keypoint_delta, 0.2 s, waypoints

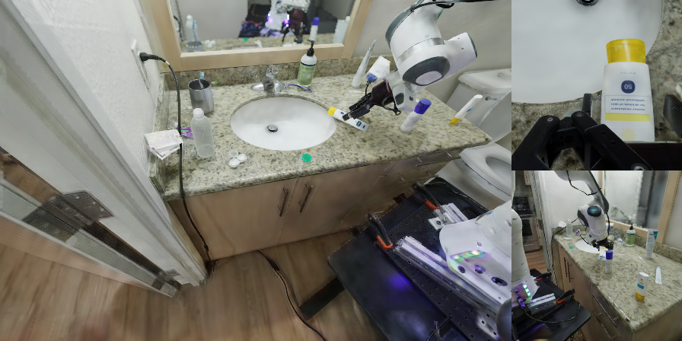R 366 462 660, -48 81 33, 59 1 81, 70. Camera 495, 2 78 63, 100 -3 0

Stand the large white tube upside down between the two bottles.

R495512506503503502496501496
